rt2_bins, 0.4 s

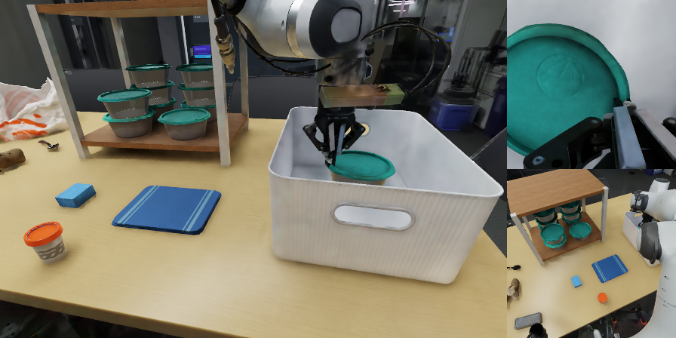R 716 -124 73, 1 0 -100, -65 76 -1, 6. Camera 174 -316 338, 71 54 -46, 59 -80 -2

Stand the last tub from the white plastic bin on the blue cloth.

0 129 128 208 128 128 128 255
